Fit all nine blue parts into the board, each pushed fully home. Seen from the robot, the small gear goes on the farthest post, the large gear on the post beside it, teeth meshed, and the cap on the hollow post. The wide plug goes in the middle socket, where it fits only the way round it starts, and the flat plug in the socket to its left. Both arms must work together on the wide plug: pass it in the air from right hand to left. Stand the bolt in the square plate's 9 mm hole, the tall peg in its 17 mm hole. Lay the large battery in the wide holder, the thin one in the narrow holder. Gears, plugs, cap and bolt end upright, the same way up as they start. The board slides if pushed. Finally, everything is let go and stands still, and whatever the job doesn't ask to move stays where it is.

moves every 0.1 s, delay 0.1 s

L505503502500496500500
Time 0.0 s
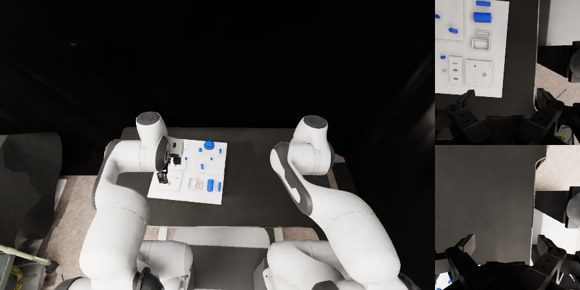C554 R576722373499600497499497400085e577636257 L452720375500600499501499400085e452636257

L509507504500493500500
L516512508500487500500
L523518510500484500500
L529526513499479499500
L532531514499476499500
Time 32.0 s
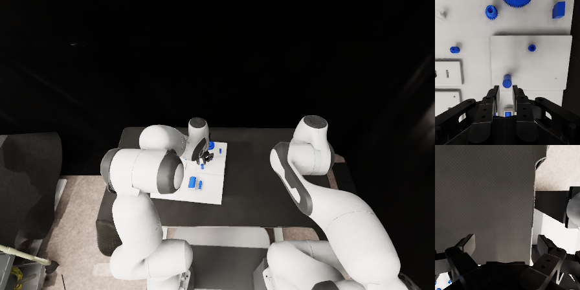C554 R576722373499600497499497400085e577636257 L482776420499600502600501493020e454639334

L502508505498502499500
L501506504
L501504502
hold
hold
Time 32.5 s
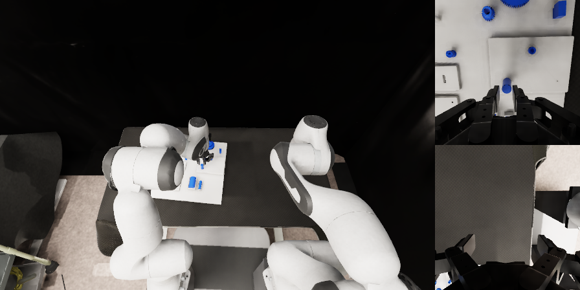C554 R576722373499600497499497400085e577636257 L482778422500600500600500490020e454641336

L500497499
L500497499
L500497498
L500497498
L500497498
L500497498
L500497498
L500497498
L500498498
L500499498
L500500497
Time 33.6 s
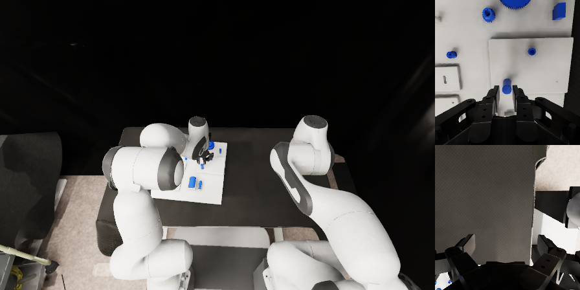C554 R576722373499600497499497400085e577636257 L482778422500600500600500491020e454641336

L500501497
L501505497500500500514
L501509497500500500514
L501513498500500500514
L501515500
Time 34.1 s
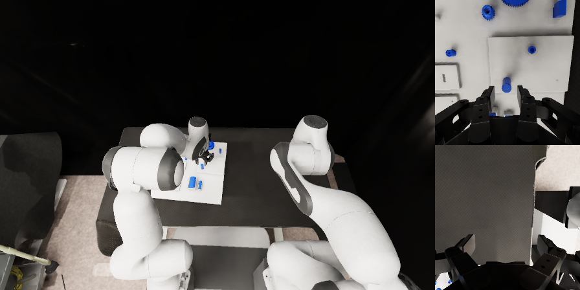C554 R576722373499600497499497400085e577636257 L482778421500600499600500491033e454641336

L501515503
L501516505
L501518506
L501517507
L501517507
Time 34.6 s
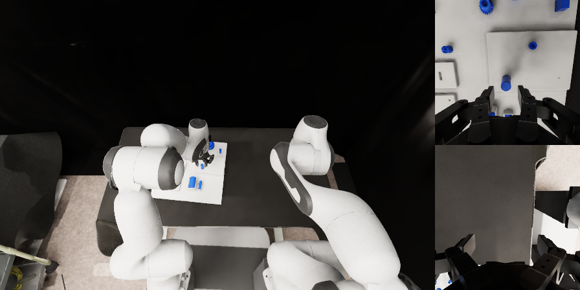C554 R576722373499600497499497400085e577636257 L482780420500600498600500490034e454641337

L501517507
L501515507
L501513507
L500511508
L500510508
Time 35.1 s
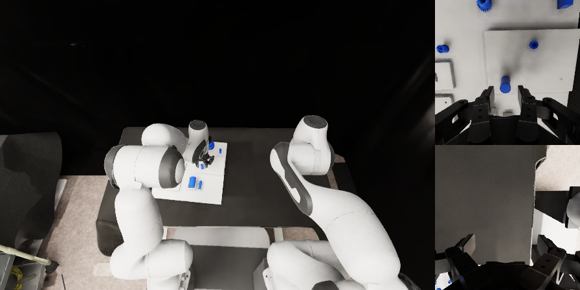C554 R576722373499600497499497400085e577636257 L482783420500600498600499491034e454643339

L500509507
L500506505
L501503504
L501500504
L501498504
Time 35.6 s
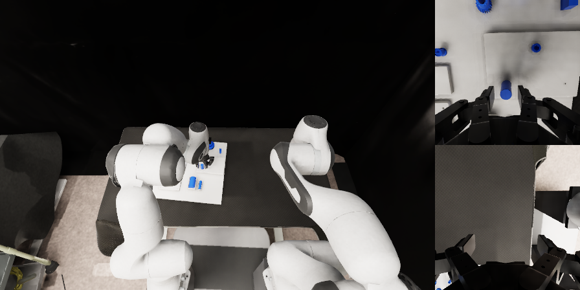C554 R576722373499600497499497400085e577636257 L482785421500600500600500490034e454644341

L500498503
hold
hold
L499500498
L499500498
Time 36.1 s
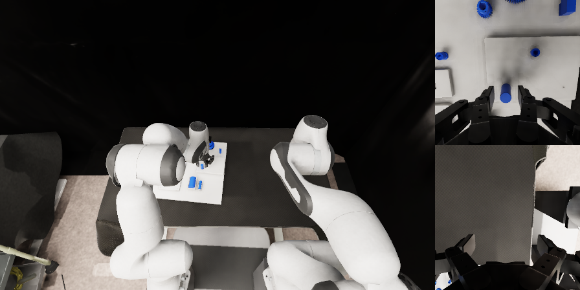C554 R576722373499600497499497400085e577636257 L482785422500600501600500491034e454644341

L499500498
L499500498
hold
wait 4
L500499500500500500466
L500499500500500500466
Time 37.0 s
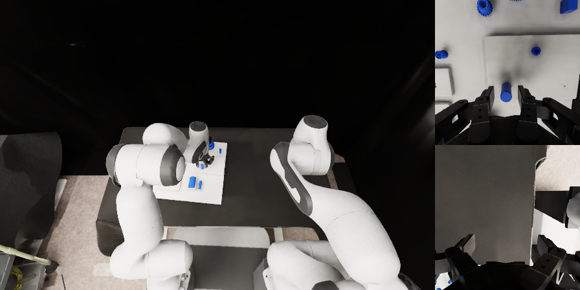C554 R576722373499600497499497400085e577636257 L482785422500600500600500491034e454644341

L500499500500500500467
L500499500500500500482
L500499500500500500486
L500499500500500500486
L500499500500500500486
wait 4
L500496500
L500493500
L500486500
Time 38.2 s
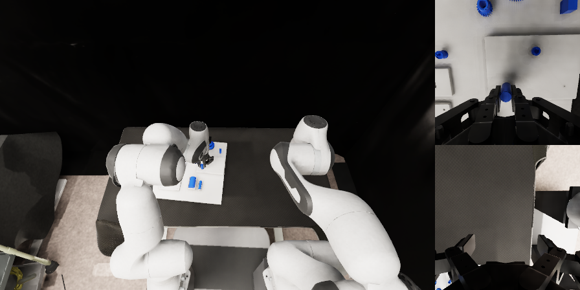C554 R576722373499600497499497400085e577636257 L482785422500600500600500491015e454644341

L500480499
L494476496
L488474493
L477477487499500498490
L467481480
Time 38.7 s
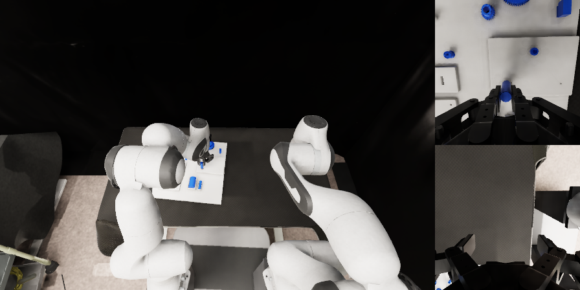C554 R576722373499600497499497400085e577636257 L481780422498600500600502491015e454642338

L460487473497500498490
L457490468497500498490
L470493472498500498490
L470495472498500498490
L468496471498500497490
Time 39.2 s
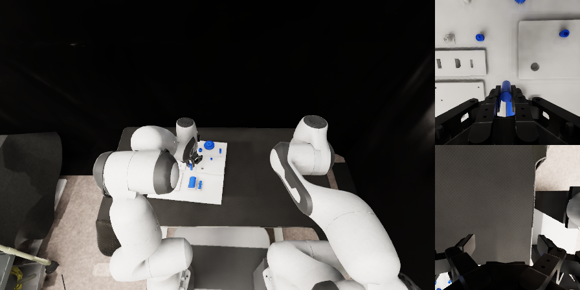C554 R576722373499600497499497400085e577636257 L467776416498600497600502491015e451638331

L470496473498501497490
L464497472498501498490
L461497471498500498490
L465498473
L467499473499500498490
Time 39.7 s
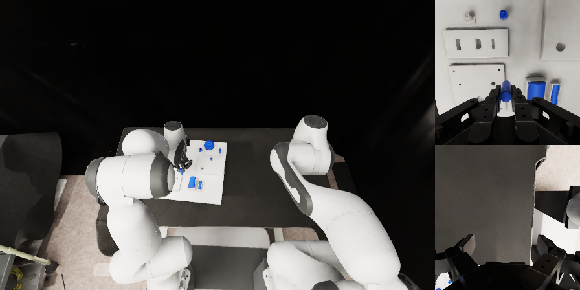C554 R576722373499600497499497400085e577636257 L455776409499600493600501491015e449635326

L471500475499500498490
L476501478
L484500483
L488501485
L491502487501501497490
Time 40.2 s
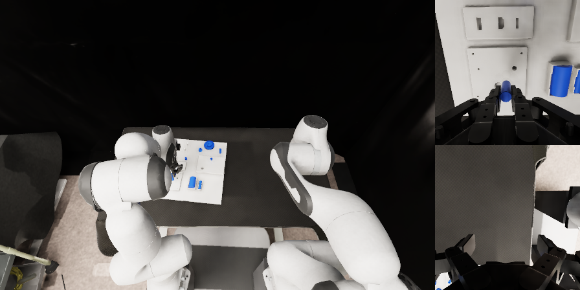C554 R576722373499600497499497400085e577636257 L444777402498600490600501491015e447634323

L491503488501501497490
L491503489
L492503490
L495505492502500498490
L497507494502500498490
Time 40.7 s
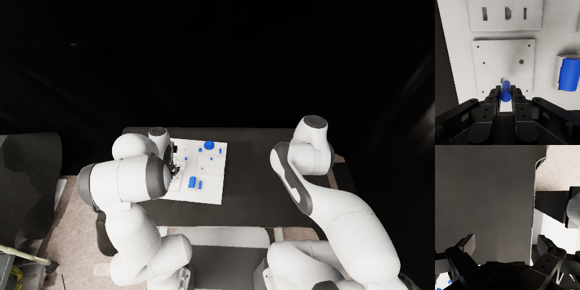C554 R576722373499600497499497400085e577636257 L441778400499599489600500490015e447634323

L499509495503500498490
L499508496503500498490
L499508497502500498490
L499507497502500498490
L500506498502500498490
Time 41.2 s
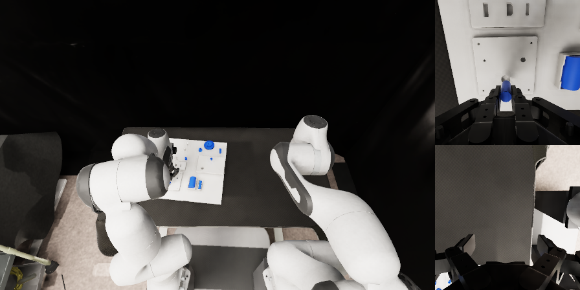C554 R576722373499600497499497400085e577636257 L440779399499599489600500491015e446634323

L500506498502500498490
L500506498502500498490
L500505498
L500504499
hold
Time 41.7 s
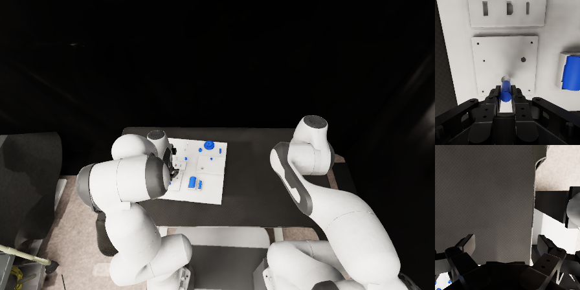C554 R576722373499600497499497400085e577636257 L440780398500600490600499491015e446634323

hold
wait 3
L501501500
L500504500
L500506500
L500508500
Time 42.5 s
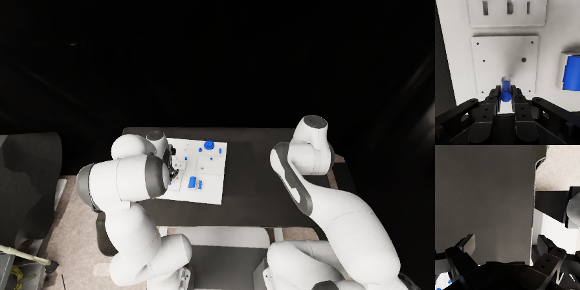C554 R576722373499600497499497400085e577636257 L440781398501600491600499491015e446634324

L500508500
L500507500
L499505500
L499503501
L498502501
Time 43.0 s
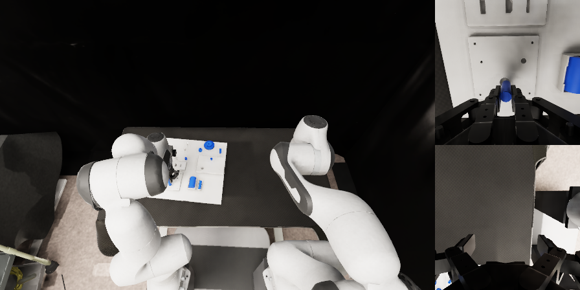C554 R576722373499600497499497400085e577636257 L441783398501600491600498491015e445635325

L498502501
L498502501
L498502501
L498502502
L499502502
L499502502
L499501503
L499501503
L499502503
L499502503
L500502503
L500501503
L500501503
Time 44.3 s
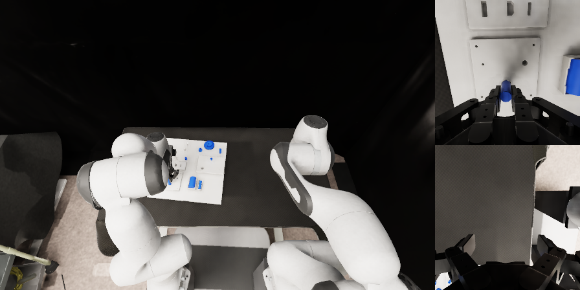C554 R576722373499600497499497400085e577636257 L440784399501600491600498491015e445636326

L500500503
L500498503
L500497502
L500497502
L500498501503500501490
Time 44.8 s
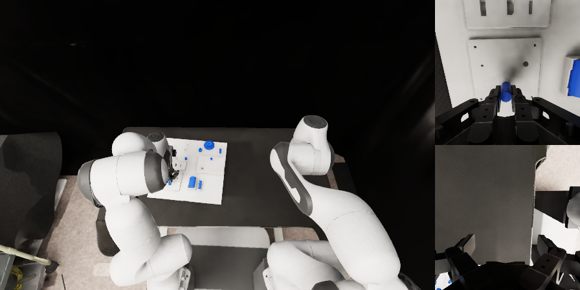C554 R576722373499600497499497400085e577636257 L440785399501600490599498490015e444636328

L500499500505500501490
L500500499507499501490
L500500498508499501490
L500500498507499501490
L500500499505499500490
L500500499503499500490
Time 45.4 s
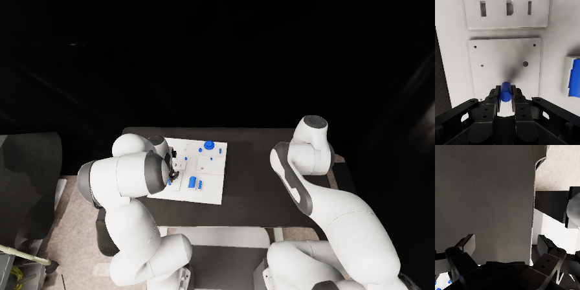C554 R576722373499600497499497400085e577636257 L440785399500600495599499490015e445636327

hold
hold
L500499499503499500516
L500499499503499500516
L500499499503499500516
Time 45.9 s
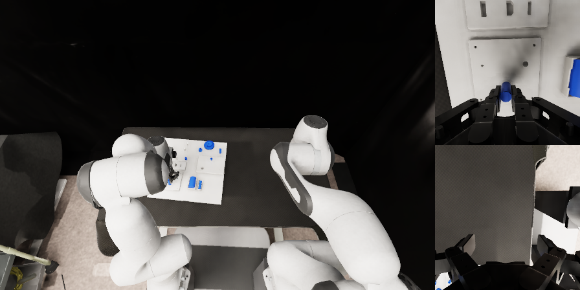C554 R576722373499600497499497400085e577636257 L440785399500600496599499490019e445636326

L500499498502499500508
L501499496
L501499496
L501498497
L501497498
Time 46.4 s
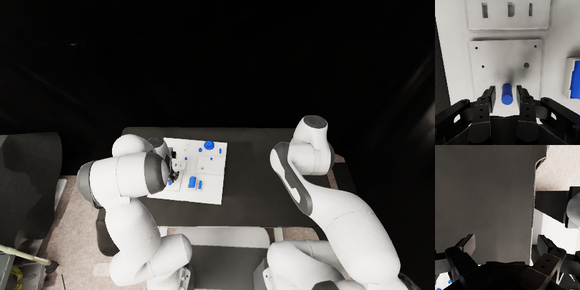C554 R576722373499600497499497400085e577636257 L440786399500600498600499490030e445636327

L501497499
L501496499
L501496499
L501486499
L501476499
L513471505
L524469511
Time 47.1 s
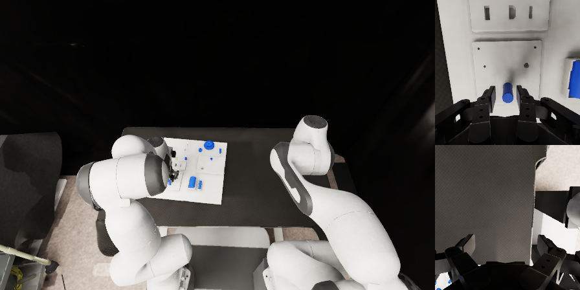C554 R576722373499600497499497400085e577636257 L440783399500600499600500491030e446635325

L524477510
L531486516
L534493520
L539497525
L531500522
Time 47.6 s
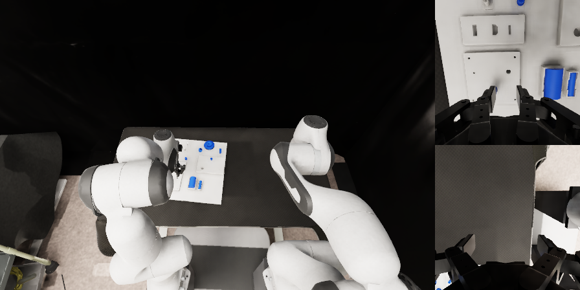C554 R576722373499600497499497400085e577636257 L449775404499600500600501490030e449633320

L533504525
L534507527
L538509531498500499500
L530509527
L531510527
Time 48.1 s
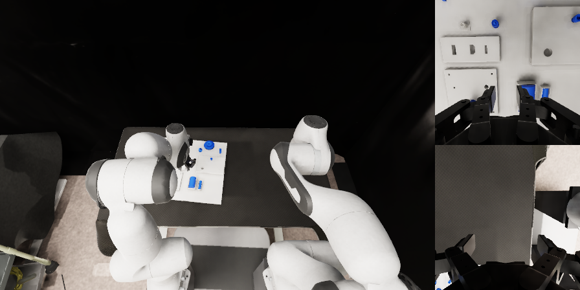C554 R576722373499600497499497400085e577636257 L462773411500600501600500491030e452634324

L532510528497501500500
L536510531497500500500
L529509527
L531511528
L532512530
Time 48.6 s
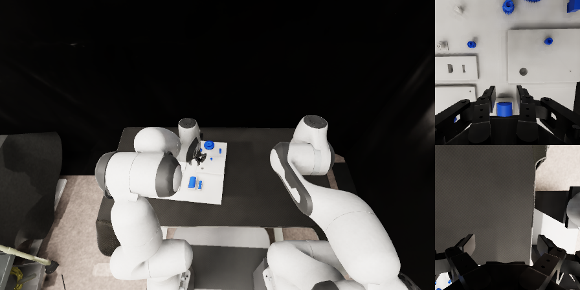C554 R576722373499600497499497400085e577636257 L474774419501600502600499491030e454637330

L533513531
L535514531
L532515530498501501500
L527516527
L517514521
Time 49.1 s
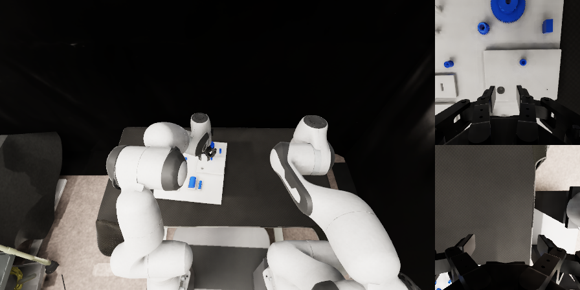C554 R576722373499600497499497400085e577636257 L487775427501600502600499491030e456642338

L512514519
L508514517498500502500
L507513517498500502500
L507513515498500502500
L506513514498500502500
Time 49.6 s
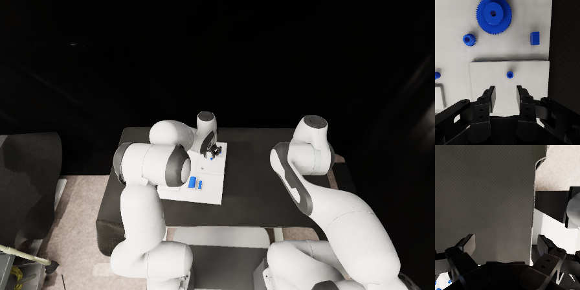C554 R576722373499600497499497400085e577636257 L493777432501600502600499491030e458645342

L504514512498501502500
L502516511498501502500
L501517511498500502500
L500516510
L499513510
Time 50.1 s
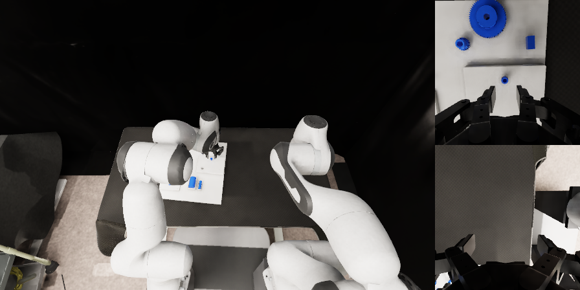C554 R576722373499600497499497400085e577636257 L495780433501600502600499491030e459647344

L498511510
L498509509
L498508509
L498508507
L499506505
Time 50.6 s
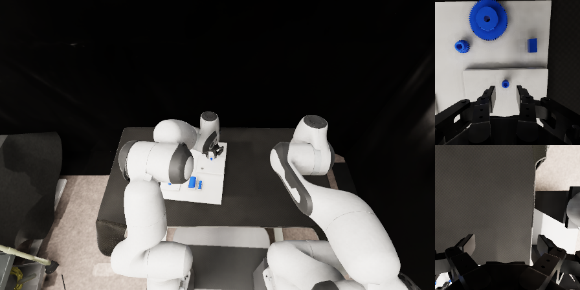C554 R576722373499600497499497400085e577636257 L495782434500600501600500491030e460649346

L500503503
hold
hold
L500497498
L499498498
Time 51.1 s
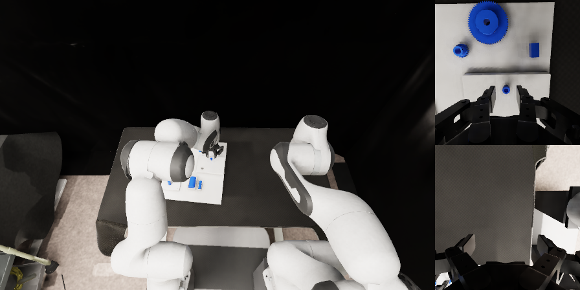C554 R576722373499600497499497400085e577636257 L495783436500600500600500491030e460651348

L499498498
L499498498
L499498498
L499498498
L499498498
L499498498
L499502497
L499506497
L499507497
L499510497
L500512498
L501512499
L502513500
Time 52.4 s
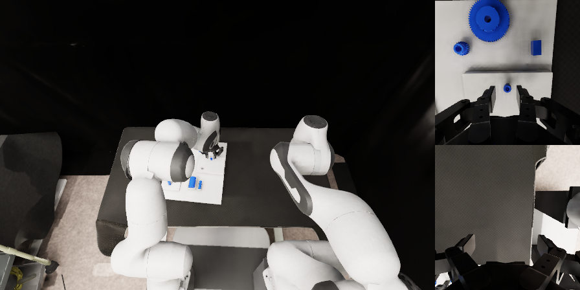C554 R576722373499600497499497400085e577636257 L494784435499600500600501491030e460651348

L503514501
L503513502
L503512503
L503510504
L503509504
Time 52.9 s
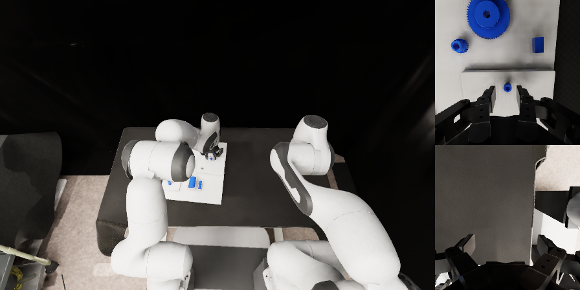C554 R576722373499600497499497400085e577636257 L494786434499600499600501491030e460651349

L503508504
L503508504
L503507503
L502506502
L501503501
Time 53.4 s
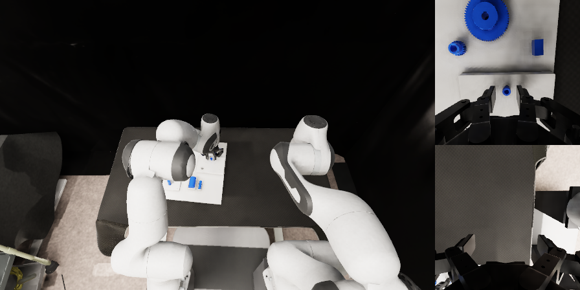C554 R576722373499600497499497400085e577636257 L494787435500600500600500491030e460652350

hold
L500498501
L500498501
L500498501
L500498501
L500498501
L500498501
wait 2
